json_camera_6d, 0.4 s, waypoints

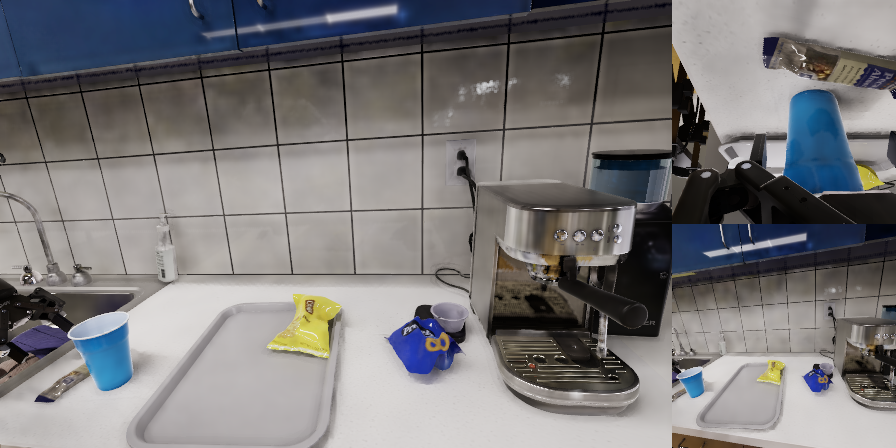R -522 218 598, 75 65 12, 6 -25 97, 87. Camera 414, -7 -96 -25
{"arm": {"position": [-0.522, 0.218, 0.598], "rotation": [-0.655, 0.720, 0.229, 0.065, -0.249, 0.966], "gripper": 0.087}}

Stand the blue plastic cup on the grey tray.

{"arm": {"position": [-0.449, 0.232, 0.604], "rotation": [-0.652, 0.719, 0.242, 0.073, -0.258, 0.963], "gripper": 0.087}}
